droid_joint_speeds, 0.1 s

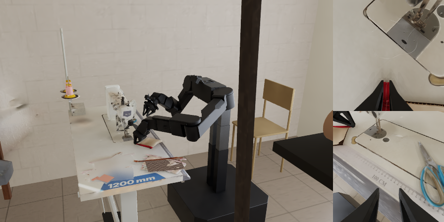R joints -7 41 3 -132 -52 -1 69, 480 -214 71, 69 45 -58, 55 -84 0, 30. L joints 77 -33 -90 92 80 11 -53, 636 70 14, 35 -38 -86, -75 -66 -1, 8. Torso joints 160. Base. Camera 1059 1638 805, -35 -87 -34, -93 37 0

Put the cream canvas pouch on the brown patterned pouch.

[0.00, 0.00, 0.00, 0.00, 0.00, 0.00, 0.00, 0.70, 0.16, 0.00, 0.03, 0.02, 0.04, 0.02, -0.05, 1.00, 0.000, 0.000, 0.000, 0.00]
